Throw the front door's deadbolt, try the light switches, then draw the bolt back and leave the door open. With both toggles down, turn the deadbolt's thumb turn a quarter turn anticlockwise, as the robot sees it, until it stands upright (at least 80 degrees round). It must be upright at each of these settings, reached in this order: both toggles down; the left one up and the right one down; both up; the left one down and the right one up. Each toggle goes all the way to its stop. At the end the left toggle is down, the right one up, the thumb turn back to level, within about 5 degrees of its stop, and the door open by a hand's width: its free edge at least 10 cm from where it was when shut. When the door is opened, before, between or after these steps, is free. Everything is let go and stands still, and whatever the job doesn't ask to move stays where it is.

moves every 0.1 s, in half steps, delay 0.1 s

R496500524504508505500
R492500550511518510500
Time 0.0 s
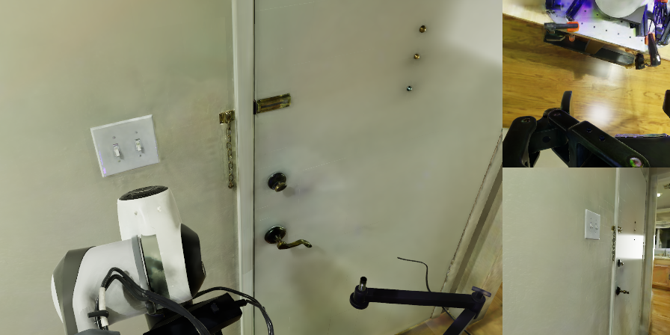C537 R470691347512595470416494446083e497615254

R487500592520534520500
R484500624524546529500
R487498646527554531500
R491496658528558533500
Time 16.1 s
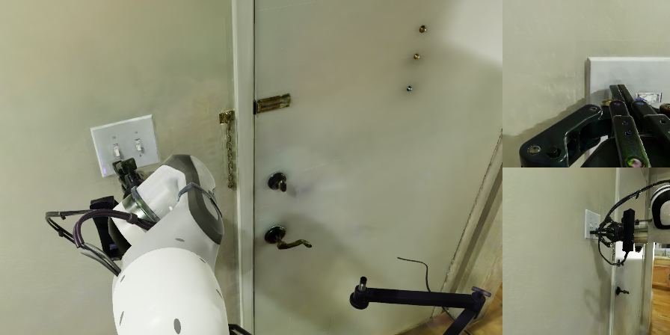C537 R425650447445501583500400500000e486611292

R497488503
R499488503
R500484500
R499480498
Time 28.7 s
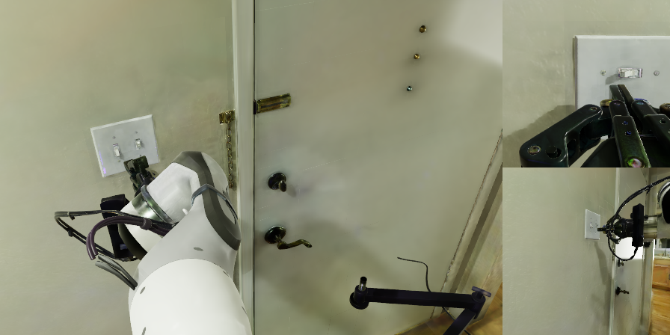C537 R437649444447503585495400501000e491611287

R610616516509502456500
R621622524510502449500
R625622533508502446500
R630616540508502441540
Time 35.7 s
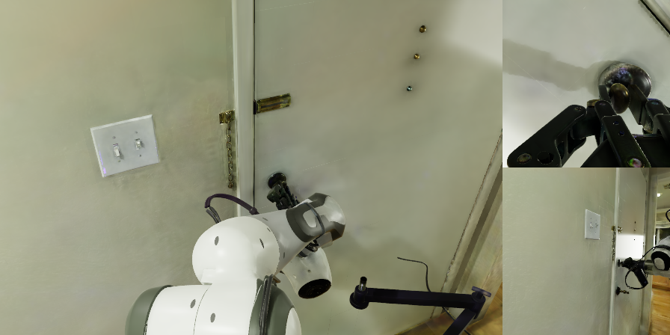C537 R516696485486508599439421498021e485629332

R499500498483506554490
R499500498481506555490
R499500498482506557490
R499500498482508557490
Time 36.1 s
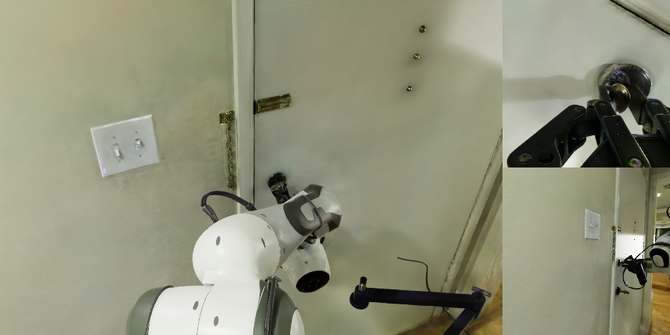C537 R516696485486514598461408508021e486629331

R499500498481508555490
R499500498479508556490
R499500498479506556490
R502502499486506542490
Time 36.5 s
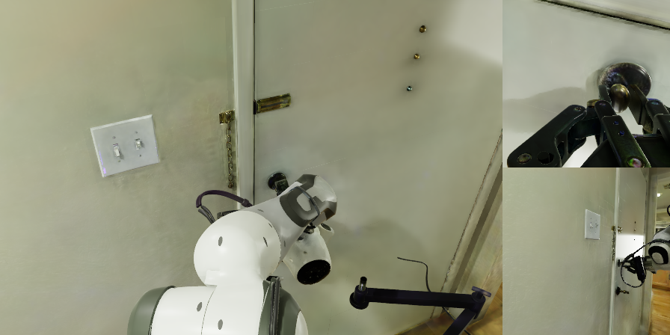C537 R515696484485521597485403519021e487628331

R502502499492504526490
R502502499496504515525
R502502499499502512525
R502502499499502512525
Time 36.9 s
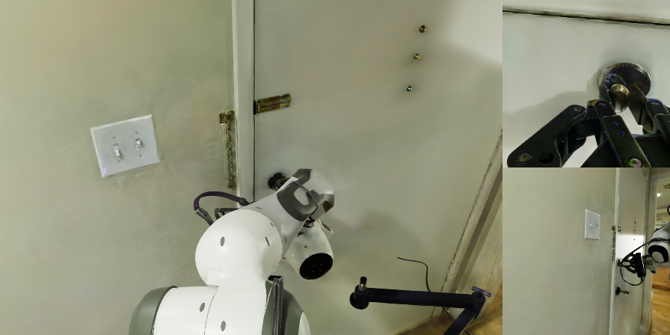C537 R515696485484522596491403521029e487628331

R506502499500502509517
R513500499500502504508
R513500499
R508500499
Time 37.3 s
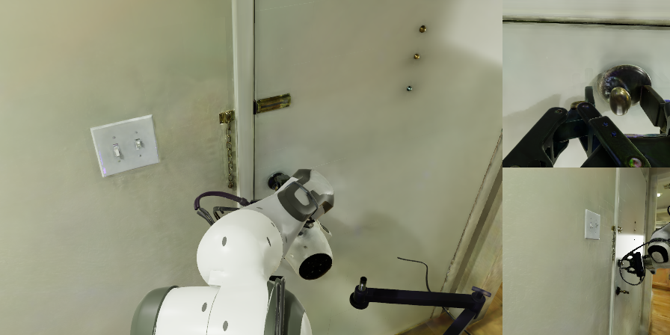C537 R516697484484522596495402521046e488628331

hold
hold
R496500500
hold
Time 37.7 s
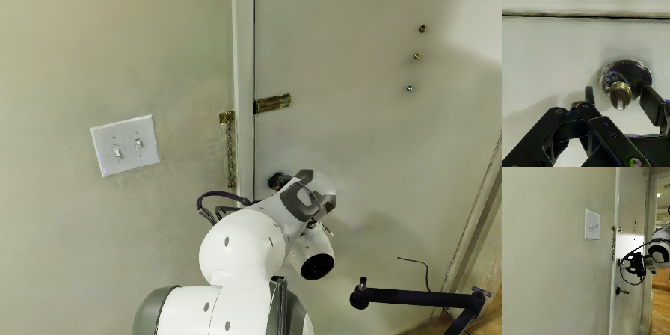C537 R516697484484522596495402521046e488628330

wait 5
R500496491498504496500
R499494483498508495500
R499490468495514489500
R498488457494518487500
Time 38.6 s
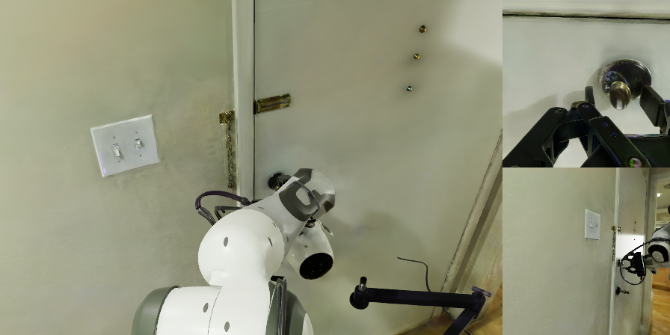C537 R516696484487523596493403523046e488627329

R496486443493522485500
R497486431493524484500
R503518428485522482500
R509552432480516480500
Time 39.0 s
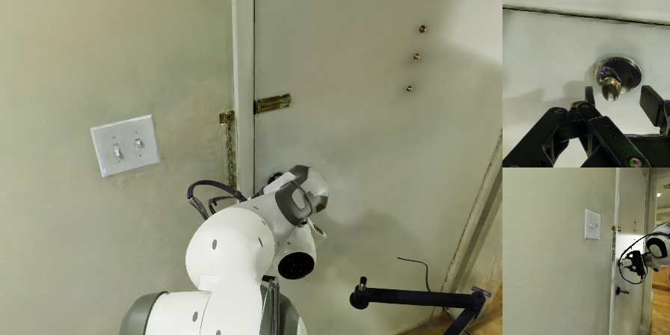C537 R516694477500528596488405528046e485624326

R519592445476512482500
R527622459476512482500
R534640474477510484500
R536650488477510484500e456554568
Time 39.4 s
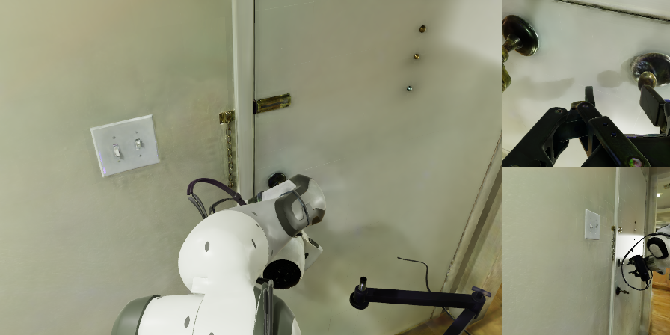C537 R518707470507539592483410539046e483625326

R538652501476510482500e444568580
R535650510478510481500
R530634524479510483500
R533620533480510485500
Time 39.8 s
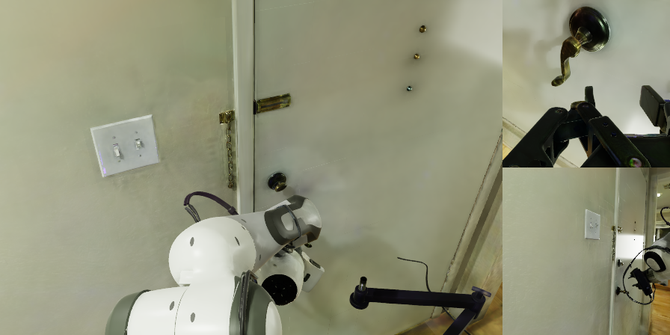C537 R523732468514550585476418552046e477634336

R534592537480512485500e445600578
R533570538482512484500e447596568
R522540534487510486500
R509520529493506490500
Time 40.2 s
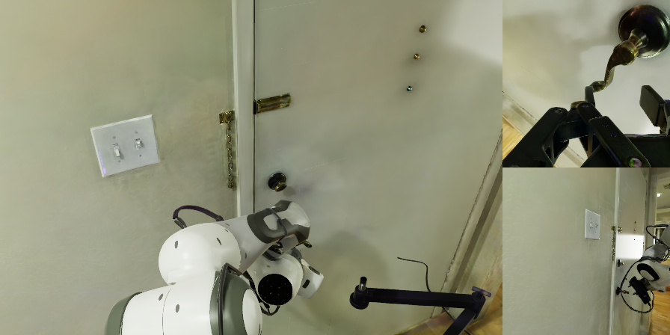C537 R526742471520556580474424559046e473642343

R507508521498504495500
R511500515
R513498509
R512498508
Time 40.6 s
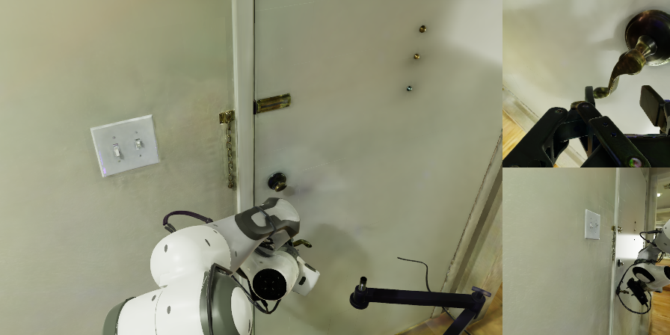C537 R526743472521556580473425560046e471646346

R508500507
R502504505
R499506503
R498504501
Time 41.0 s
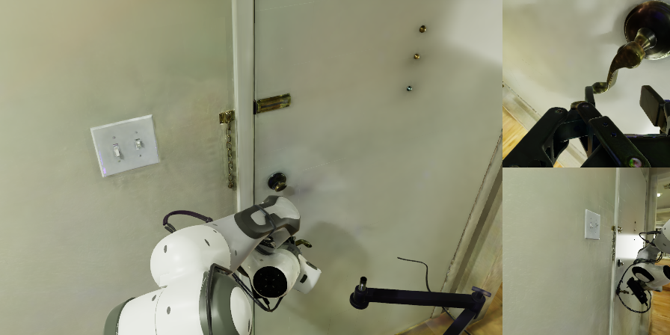C537 R527743473523556579473425561046e471647346

hold
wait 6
R502508510
R507516521
R512526536
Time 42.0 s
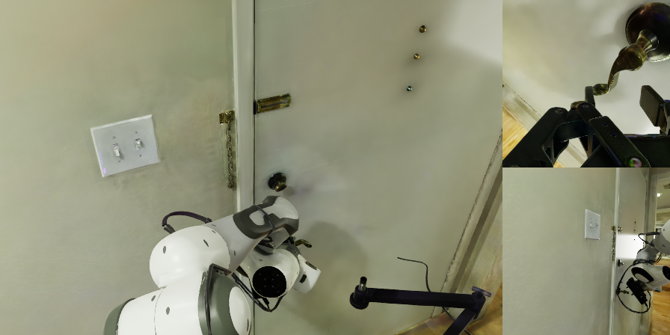C537 R527743474523556580473425561046e470649347

R515538548e506562537
R517542552e507568539
R516544550
R514540544
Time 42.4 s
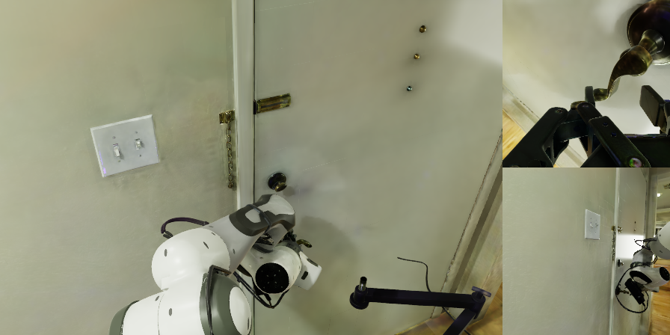C537 R528746479522556580473425561046e471654350

R514532535
R512522525500502500460
R508514518500502500460
R506508513501500502460
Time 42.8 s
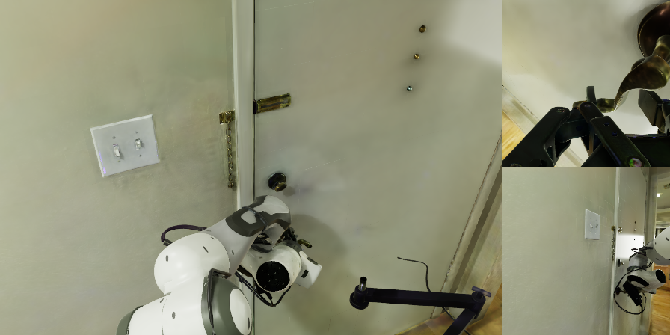C537 R529749483523556579473425561029e471659353

R503508507501500502466
R506512504499500503475
R508516499499500503480
R508516499498500501480
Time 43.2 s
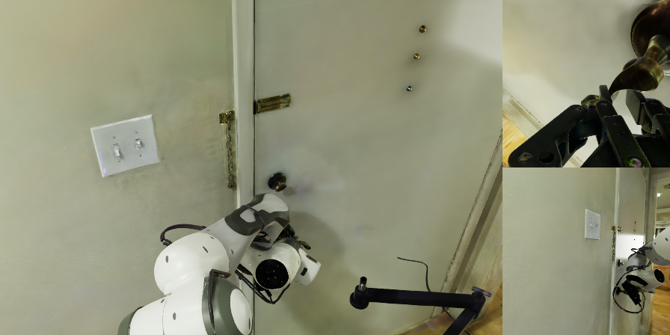C537 R529748484523556580473425560019e471660353

R508516499498500501480
R506516499
R509516500
R508516499
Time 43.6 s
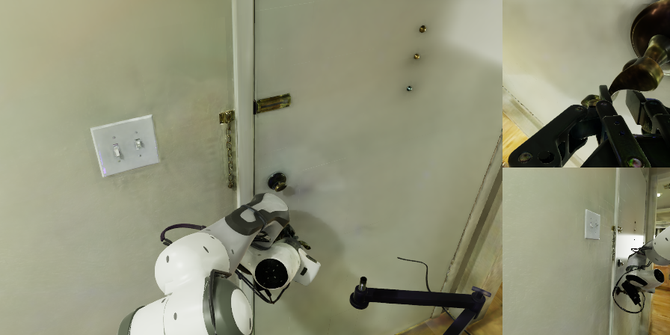C537 R529748484524556579473425561019e471660354

R508516499
R506522499503506512490
R504528498506514524490
R500534496509522535490
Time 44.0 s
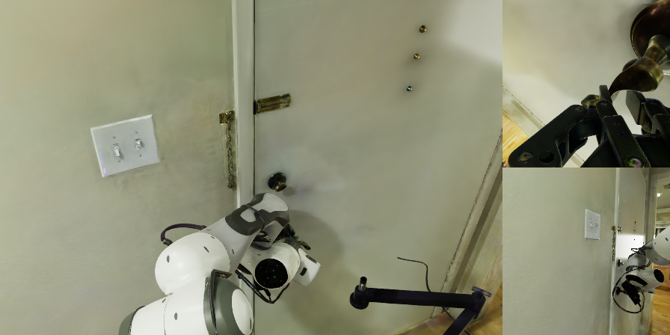C537 R529749484524556579480423560019e472660354

R498536495512526541490
R495536494513528543490e502512505
R495536494511528543490e498512505
R492536493512530545490
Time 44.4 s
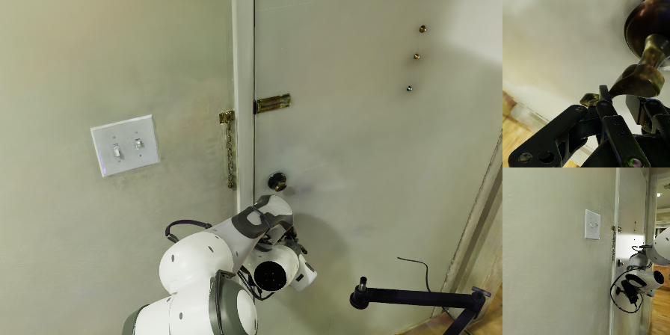C537 R528751484523556580503418557019e473660354

R490538492512530545490
R489536490512530545490
R486538489512530545490
R485536487512530545490e487510501
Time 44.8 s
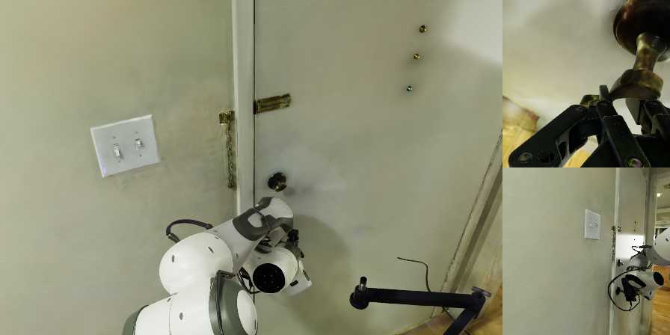C537 R528752484524555580524417550019e473661354

R483536488512530545490e483510501
R481536487512530545490
R480536485512530545490
R486532480509520533490
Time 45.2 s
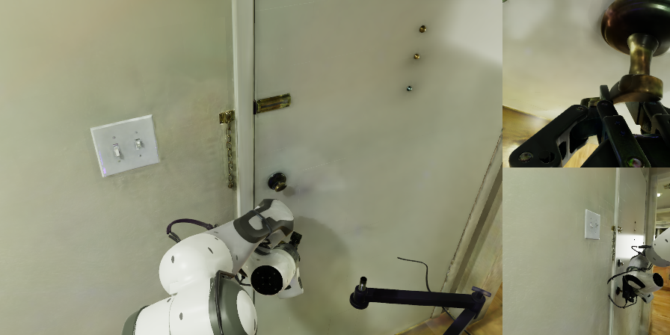C537 R527754483524555580548422540018e472661354

R491530476504512523490e469504494
R498528466502506514490e461500491
R504528456500504509490
R512526444497502503490
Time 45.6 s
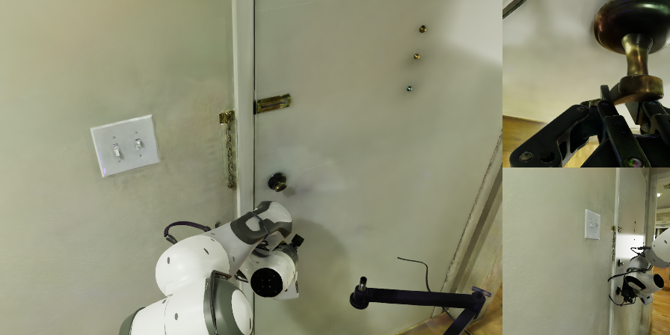C537 R527754483523554581555424535017e470661354

R517526435495498498490
R522524433490490487490e454486481
R527522433487482477490e450490481
R529520434485476467490
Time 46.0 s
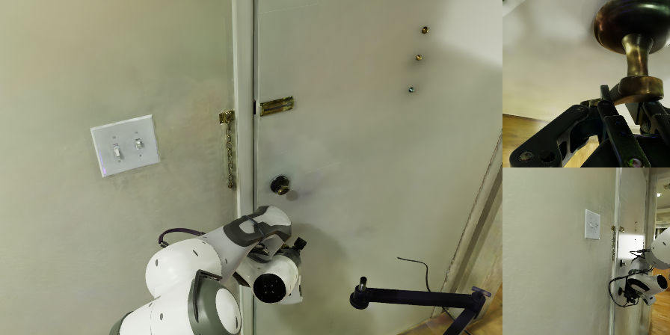C537 R530754478524554580548421539017e465660352

R530518440483472464490
R528514446484468459490
R528514450483466457490
R529510454484464455490
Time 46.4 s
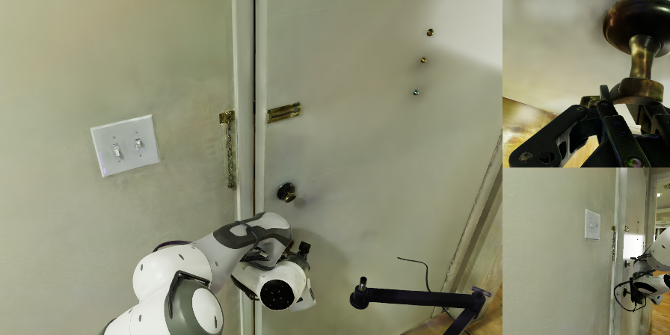C537 R534753472525555580530418548018e460660350

R529508454484464455490e456516489
R533506452484462455490e456518489
R535504451484464455490
R527508459486472465490
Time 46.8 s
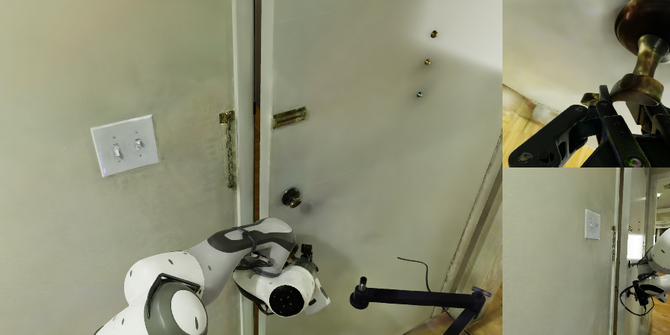C537 R538751468523555580505417556019e456661349

R528506461488476468490
R525506464489478472490
R525504467490478474490
R524504470491480476490
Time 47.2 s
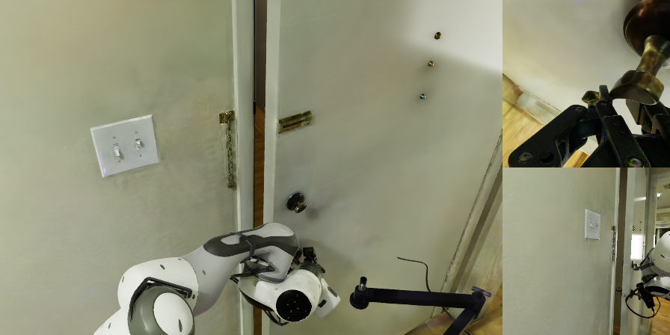C537 R541750465524555580490420559019e452662348

R522504470490482478490
R523504472491484480490
R521502473492484482490
R521500473494484481490
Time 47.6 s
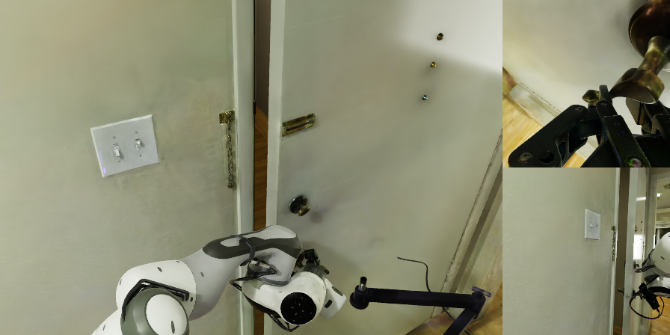C537 R543750462524556579480423560019e451663347

R519502478495486485490
R516502482497490488490
R513504485496492491490
R510504489497492493490
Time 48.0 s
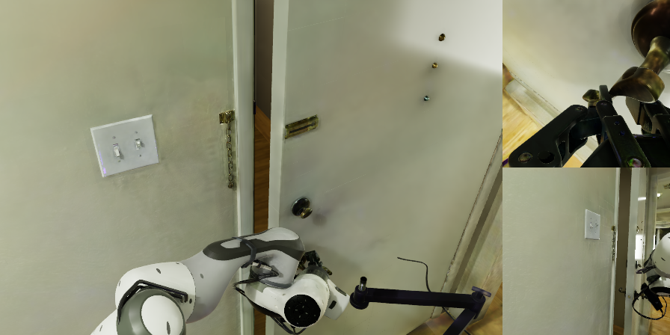C537 R544750461524556579476424561019e450663347

R508504490498492495490
R508504490498494495490
R508504490498494495490
R508504490498494495490
R508504490498494495490
R508504490498494495490
R508504490498494495490
R508504490498494495490
R508504490498494495490
R508504490498494495490
R508504490498494495531
R508504490498494495531
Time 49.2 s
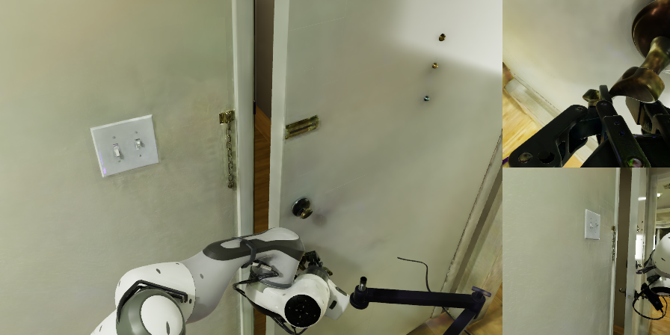C537 R544750461524556579475425561022e450663347

R508504490498494495531
R506500493500494496524
R503496497501494497515
R498490501502496499507
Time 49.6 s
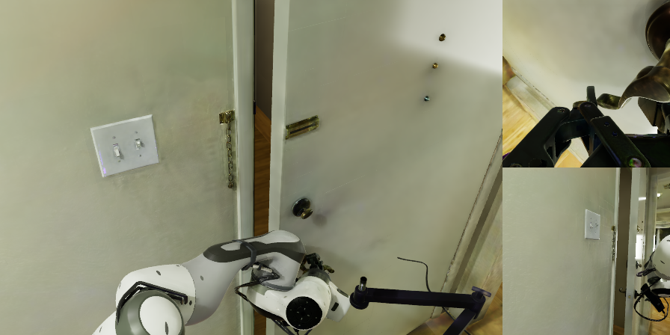C537 R546752459524557578472427562050e450664348

R496486502
R495486502
R495488502
R492492501
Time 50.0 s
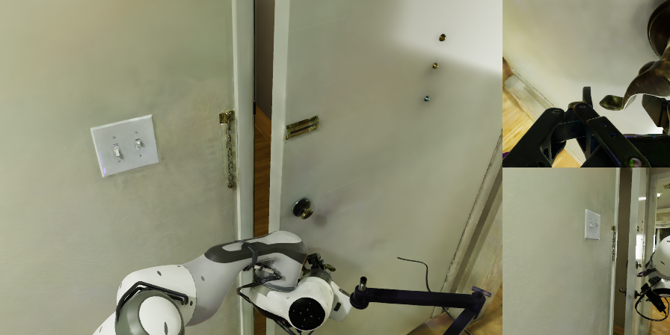C537 R546751459524557579471427562050e450665348

R492492501
R491494500
R493494499
R492490488
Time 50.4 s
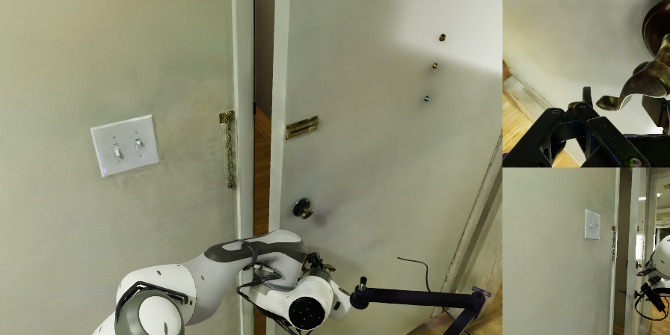C537 R545750460523557579471426561050e449664347

R492484477
R489474461
R486466449
R484462446
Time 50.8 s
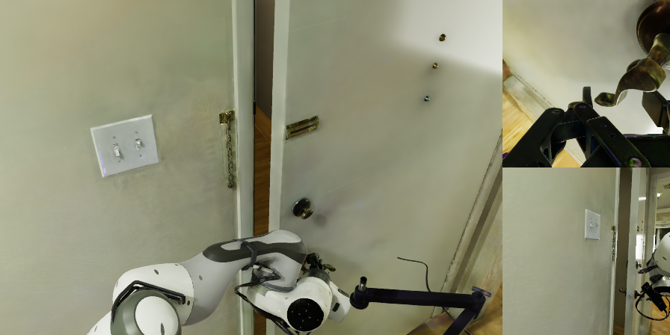C537 R544747456524556579471426561050e448660345

R482462447
R485468456
R489474466
R493480479
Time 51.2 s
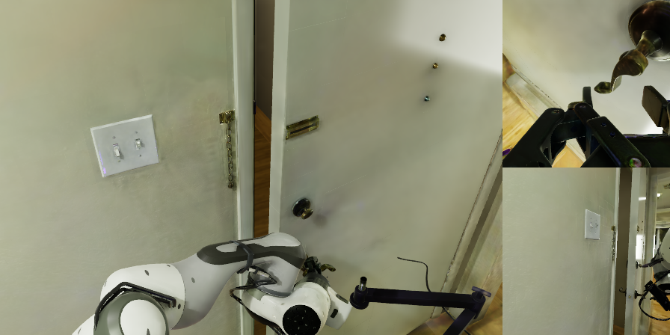C537 R542743449524556579471426561050e445655340

R498486490
R501488497
R503488503
R504488505
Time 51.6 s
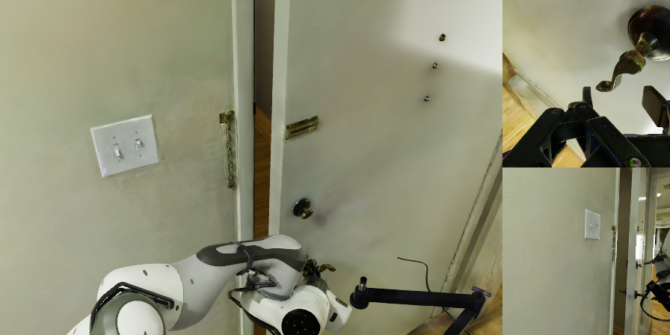C537 R541743447523557579472426561050e445652338

R502488505
R502490505
R502492504
R500496504
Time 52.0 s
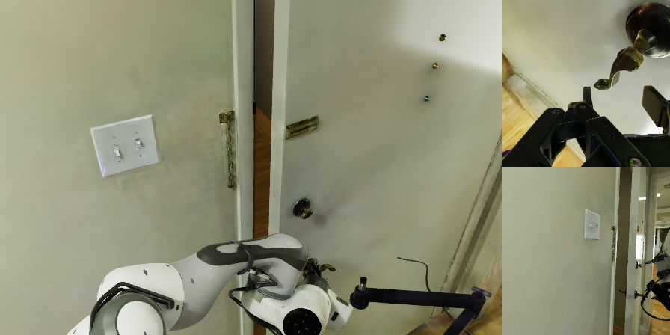C537 R542742447523556579471426561050e445652338

hold
hold
hold
hold
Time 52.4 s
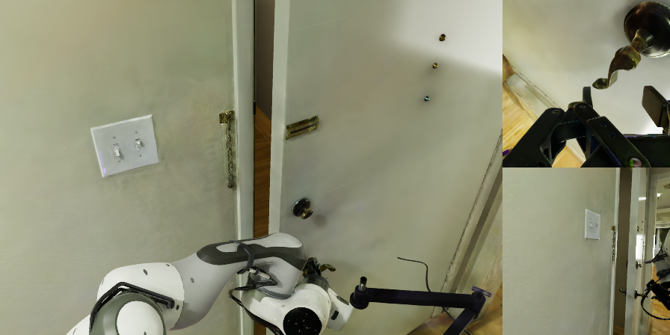C537 R541741447523556579471426561050e445652338

hold
hold
hold
hold
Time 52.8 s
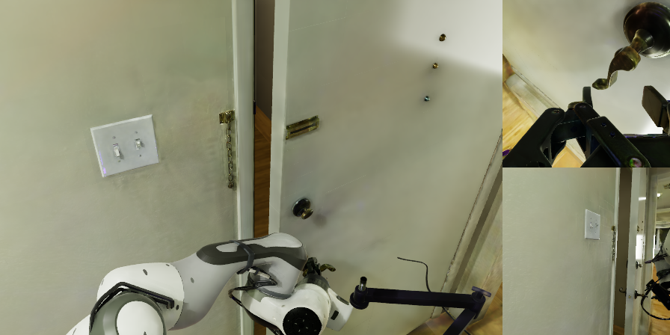C537 R541741448523556579471426561050e445652338

hold
hold
hold
hold
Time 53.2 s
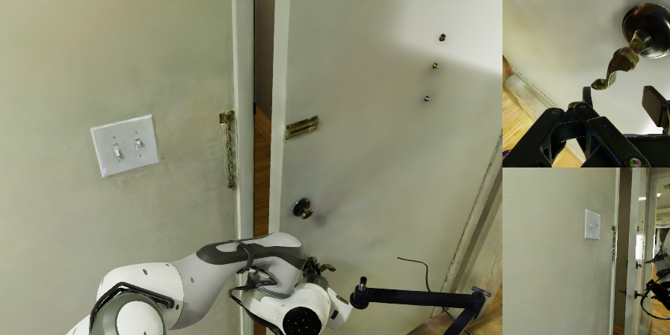C537 R541741448523556579471426561050e445652338

hold
hold
hold
hold
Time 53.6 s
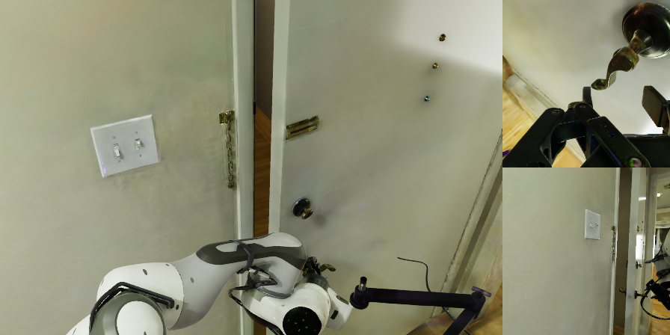C537 R541741448523556579471426561050e445652338

done
